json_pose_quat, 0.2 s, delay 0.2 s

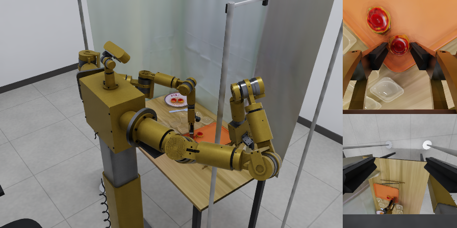R 280 -526 336, 28 2 -96, -96 0 -28, 91. L 446 10 27, 4 -3 -100, -65 -76 -1, 47. Camera -593 -1208 1284, 48 67 -56, 81 -59 0
{"right": {"position": [0.280, -0.526, 0.336], "rotation": [0.107, -0.701, 0.699, -0.094], "gripper": 0.091}, "left": {"position": [0.446, 0.010, 0.027], "rotation": [0.005, 0.938, -0.346, 0.025], "gripper": 0.047}}

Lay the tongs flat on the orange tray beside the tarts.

{"left": {"position": [0.445, 0.010, 0.047], "rotation": [0.007, 0.938, -0.345, 0.026], "gripper": 0.048}}
